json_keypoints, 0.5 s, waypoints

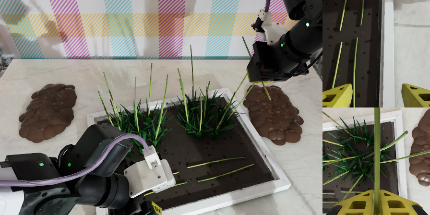R 398 -212 215, 36 23 -90, 16 -97 -18, 3. L 190 15 88, 21 -62 -75, -95 -30 -2, 52. Camera -30 -1 585, 68 -1 -73, -1 -100 0
{"right": {"points": [354.4, -239.8, 323.2, 395.7, -200.6, 216.9, 399.5, -223.3, 212.6]}, "left": {"points": [164.2, 89.6, 178.1, 155.4, 3.9, 87.0, 224.1, 25.3, 88.8]}}

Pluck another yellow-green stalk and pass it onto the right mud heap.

{"right": {"points": [340.0, -243.3, 357.8, 376.6, -208.7, 248.4, 379.5, -228.3, 245.1]}, "left": {"points": [157.1, 87.9, 171.7, 139.7, 5.3, 78.8, 211.2, 23.7, 78.3]}}
